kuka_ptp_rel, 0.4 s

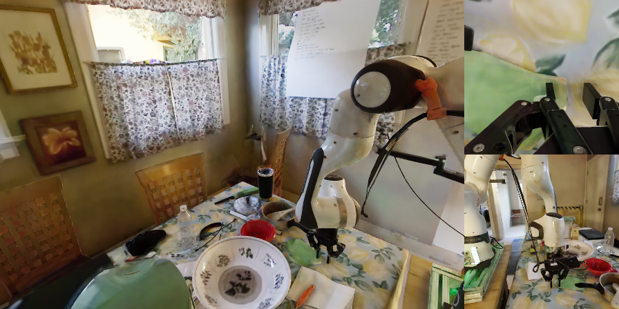R joints -13 36 -2 -143 38 178 -141, 381 -163 13, 0 0 -100, -100 2 0, 36. Camera 173 555 721, 62 -69 -36, -76 -65 -6

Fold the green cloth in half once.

PTP_REL {A1 0.29, A2 -0.02, A3 -0.25, A4 0.10, A5 -0.15, A6 -0.30, A7 0.15}
GRIP(0.0)
